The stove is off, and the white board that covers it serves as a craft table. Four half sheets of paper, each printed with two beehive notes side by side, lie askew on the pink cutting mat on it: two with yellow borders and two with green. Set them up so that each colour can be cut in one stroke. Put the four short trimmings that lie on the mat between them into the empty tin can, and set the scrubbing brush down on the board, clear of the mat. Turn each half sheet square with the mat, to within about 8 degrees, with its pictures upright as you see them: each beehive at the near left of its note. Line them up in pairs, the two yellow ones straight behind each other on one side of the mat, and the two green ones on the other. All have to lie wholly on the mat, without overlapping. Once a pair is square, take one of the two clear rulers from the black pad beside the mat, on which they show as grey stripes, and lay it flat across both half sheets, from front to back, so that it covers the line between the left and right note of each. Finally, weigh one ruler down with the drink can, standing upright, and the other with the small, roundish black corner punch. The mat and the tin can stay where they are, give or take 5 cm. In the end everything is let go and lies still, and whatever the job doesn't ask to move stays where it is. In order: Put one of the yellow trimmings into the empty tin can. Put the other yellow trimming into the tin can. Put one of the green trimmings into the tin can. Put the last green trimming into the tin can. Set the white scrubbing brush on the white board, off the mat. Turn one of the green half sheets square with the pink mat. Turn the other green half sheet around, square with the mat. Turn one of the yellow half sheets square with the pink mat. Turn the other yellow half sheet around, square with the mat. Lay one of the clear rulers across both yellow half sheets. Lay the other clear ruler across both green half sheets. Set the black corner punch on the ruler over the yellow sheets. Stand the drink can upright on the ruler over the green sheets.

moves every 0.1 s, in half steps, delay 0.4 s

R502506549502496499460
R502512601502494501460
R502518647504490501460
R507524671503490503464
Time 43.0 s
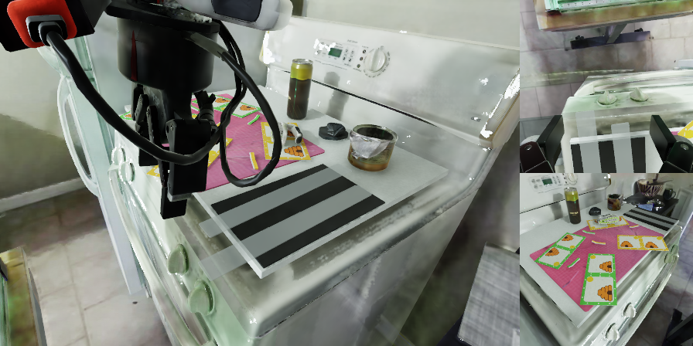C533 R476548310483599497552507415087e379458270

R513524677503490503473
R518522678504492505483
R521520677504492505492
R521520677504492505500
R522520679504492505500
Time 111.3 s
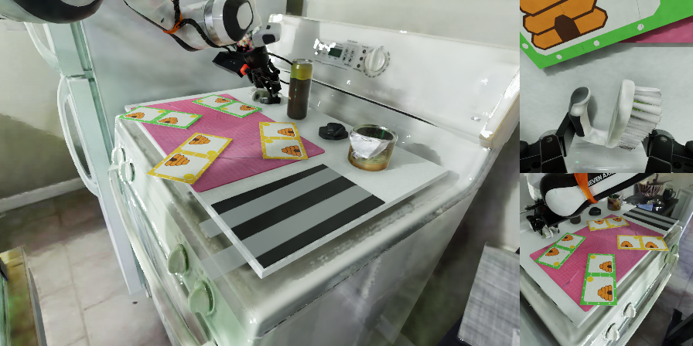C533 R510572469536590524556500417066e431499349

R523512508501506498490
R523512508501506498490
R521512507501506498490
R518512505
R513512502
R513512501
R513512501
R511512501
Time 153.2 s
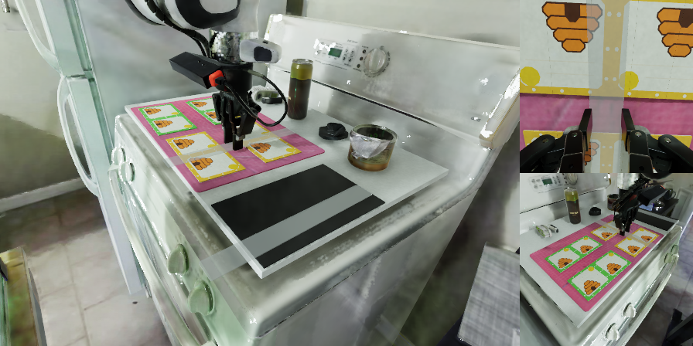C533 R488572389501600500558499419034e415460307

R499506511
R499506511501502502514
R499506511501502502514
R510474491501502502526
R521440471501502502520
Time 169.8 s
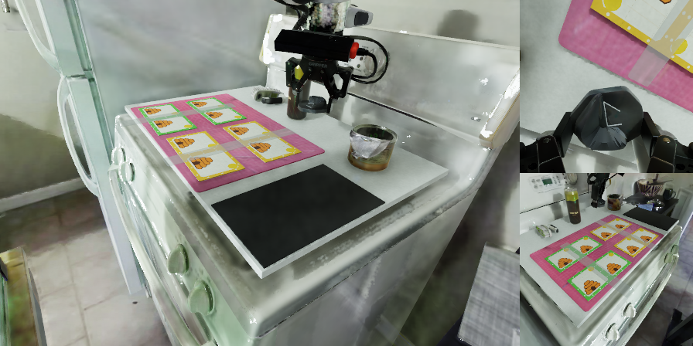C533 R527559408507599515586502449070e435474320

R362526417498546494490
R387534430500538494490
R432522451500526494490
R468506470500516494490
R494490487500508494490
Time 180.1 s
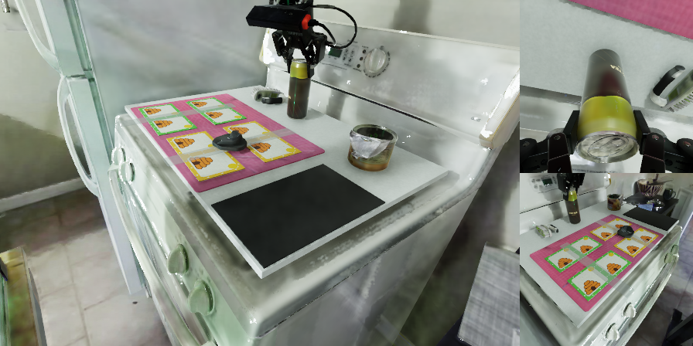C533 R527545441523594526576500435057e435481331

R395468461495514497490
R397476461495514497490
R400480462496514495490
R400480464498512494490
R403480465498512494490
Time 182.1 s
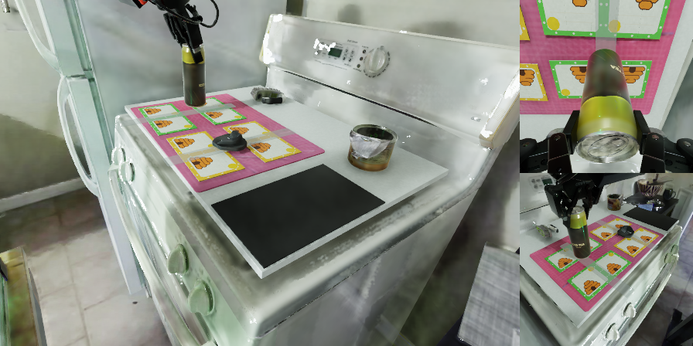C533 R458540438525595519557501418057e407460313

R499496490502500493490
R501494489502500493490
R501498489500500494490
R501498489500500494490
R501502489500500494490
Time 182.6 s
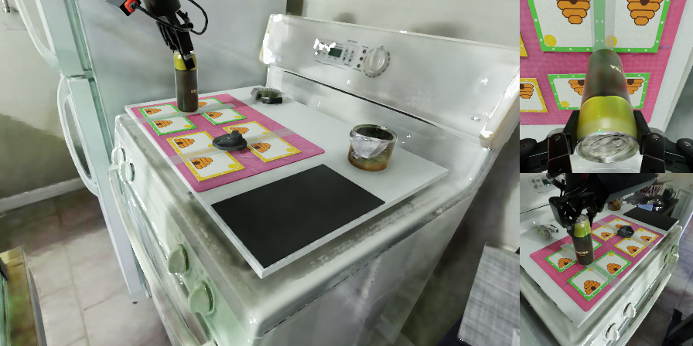C533 R455544436526595518556501417057e406459312

R501508489500500494490
R501508489498500494490
R501508489
R501508489
R501508489
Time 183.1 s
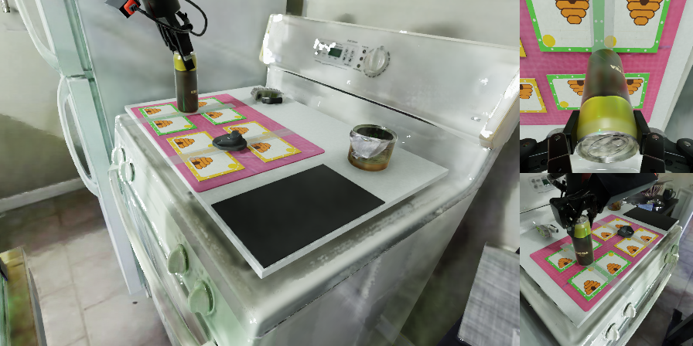C533 R455544437526595519556501417057e406459311

R501508489
R501508489
R503508489
R505508488
R505506490
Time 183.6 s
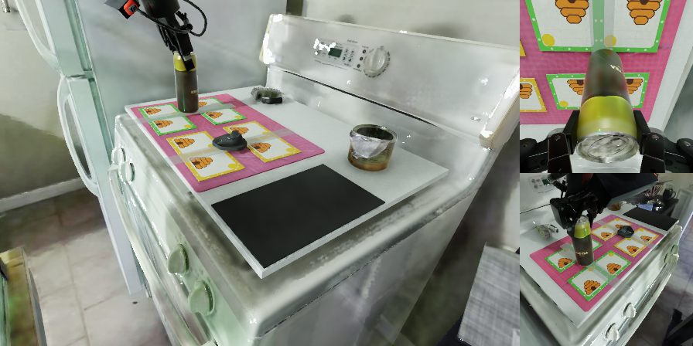C533 R455544437527594519556501417057e406459311

R505506490
R505506490
R505506490498500499531
R505506490498500499531
R505506490498502499531
R503498495500502500524
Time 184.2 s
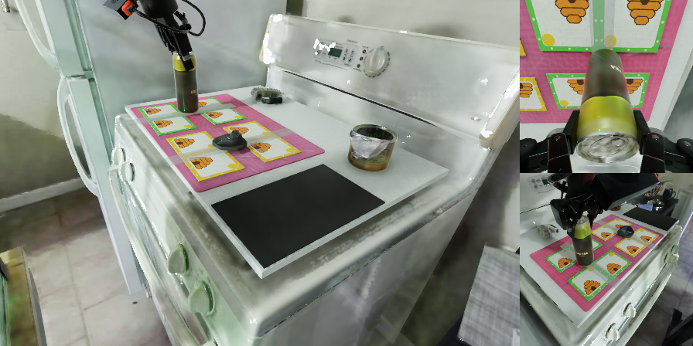C533 R455544437528594520556500417057e405459311

R488450495502500499515
R473406491502500499507
R468384453501492502500
R466378416497486505500
R471398371493476510500
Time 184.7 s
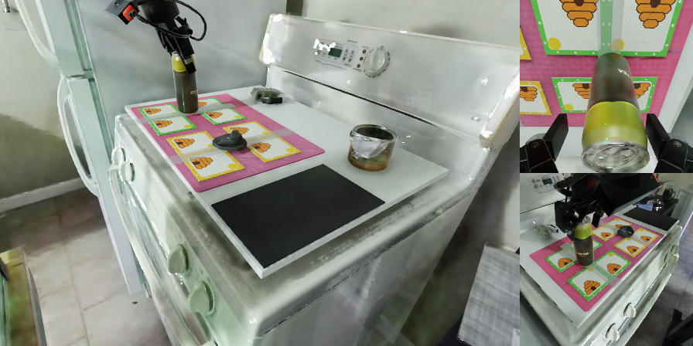C533 R456546435529594518556499417088e405458309

R475422339490468515500
R477440317490464515500
R479448310490462517500
R475452310490460517500
R471452313490458517500
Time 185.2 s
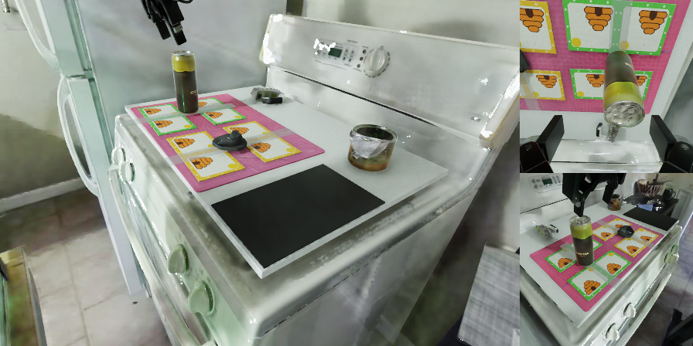C533 R452527422527595518562498422087e399456295

R468452316492458517500
R467452320492458517500
R469466376496468516500
R471480429500478515500
R474494476503484512500
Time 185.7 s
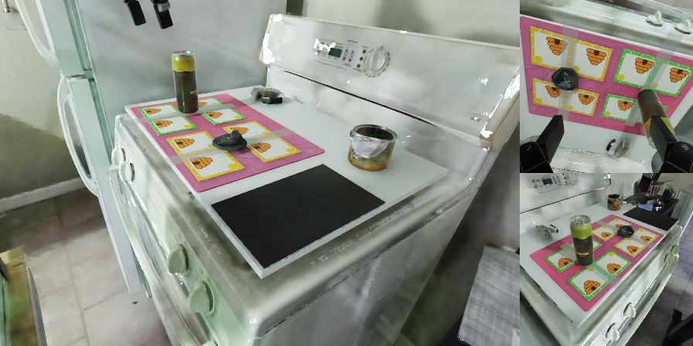C533 R453518388518597514577495436087e391456271

R479502498501488510500
R483504507501490510500
R484500509501492510500
R488496508502494508500
R493496506502496506500
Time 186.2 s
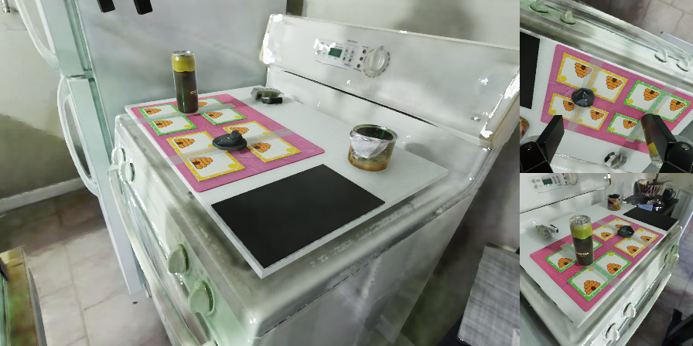C533 R451513371514598513583495445087e386460257

R497494503
R499494502
R501494502
R501494502
R502496501
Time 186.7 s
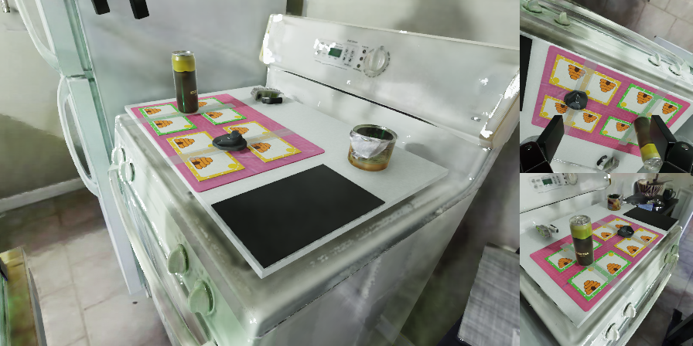C533 R449514372510598515585499448087e386460257

hold
hold
hold
hold
hold
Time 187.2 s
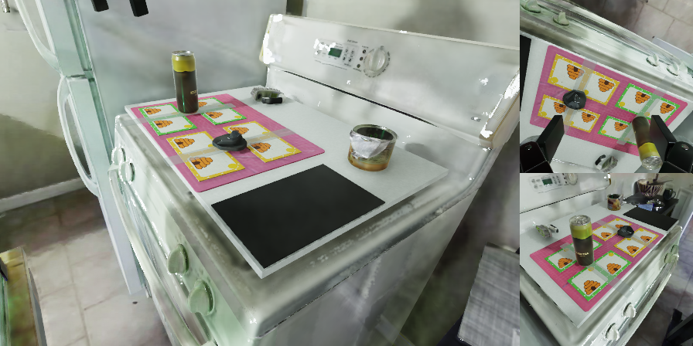C533 R449513372510598515585500448087e387460257

hold
hold
hold
hold
hold
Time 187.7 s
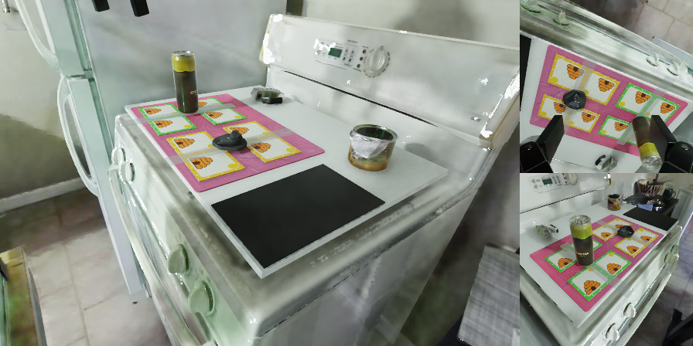C533 R449513372509598515585500448087e387460257

hold
hold
hold
hold
hold
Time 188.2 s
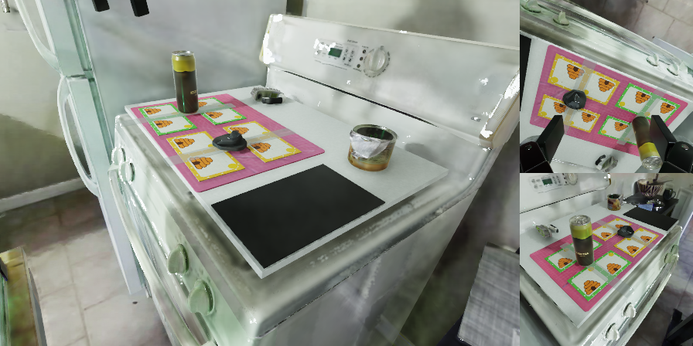C533 R449513372509598515585500448087e387460257

hold
hold
hold
hold
hold
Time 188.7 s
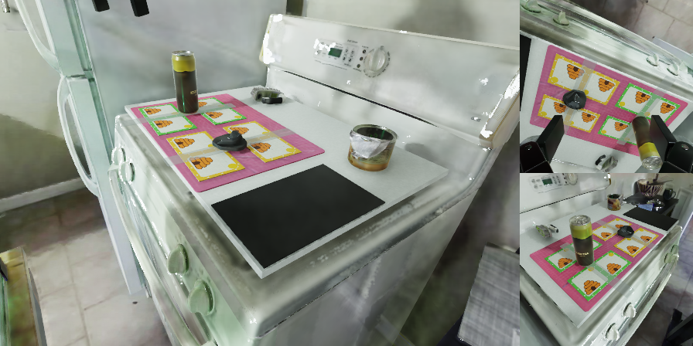C533 R449513372509598515585500448087e387460257

done
